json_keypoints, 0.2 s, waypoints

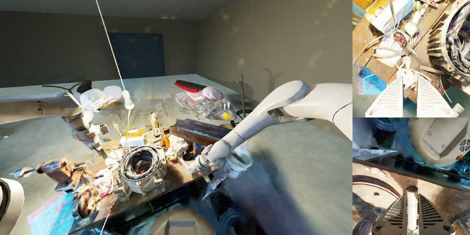R 423 -71 32, 27 20 -94, -60 80 0, 29. L 441 512 199, 1 0 -100, -51 -86 0, 39. Base. Camera 51 27 760, 83 1 -56, 0 -100 -1
{"right": {"points": [391.1, -95.6, 144.6, 438.2, -90.8, 31.6, 408.7, -51.5, 31.6]}, "left": {"points": [440.2, 511.8, 319.1, 425.8, 486.7, 199.0, 455.8, 537.4, 199.3]}, "base": [0.0, 0.0, 0.000]}

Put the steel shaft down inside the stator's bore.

{"right": {"points": [376.6, -103.9, 168.1, 415.4, -87.6, 55.3, 403.3, -71.6, 55.2]}, "left": {"points": [440.0, 511.7, 319.0, 425.6, 486.5, 198.9, 455.6, 537.2, 199.1]}}
